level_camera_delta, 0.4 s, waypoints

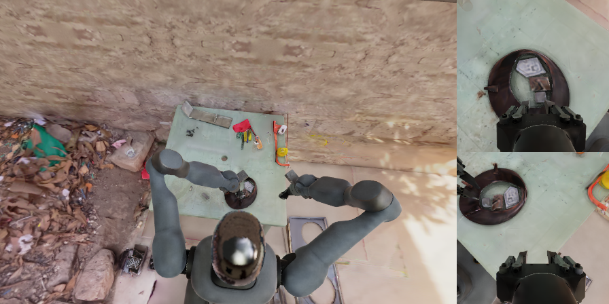R 325 1303 493, -15 97 20, 80 0 60, 39. L 89 1367 524, 22 96 15, 57 0 -82, 31. Camera 1430, 2 86 51, 100 -2 0

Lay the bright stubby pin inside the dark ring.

R500500500500500500499 L425494502500552501499
